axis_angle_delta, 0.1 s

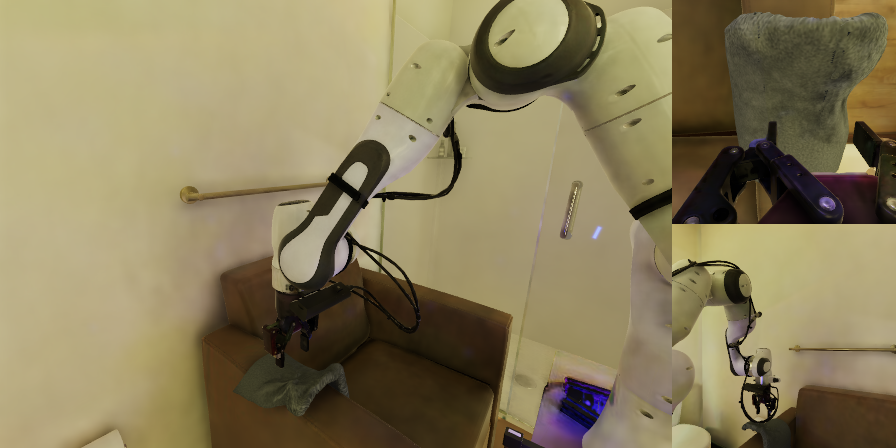R 566 163 15, 0 1 -100, -3 100 1, 69. Camera 125 533 440, 64 -74 -21, -75 -66 3

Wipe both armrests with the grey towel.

position: 1.5 -0.3 -3.0; rotation: -0.49 0.02 0.87 0.5; gripper: 7.0
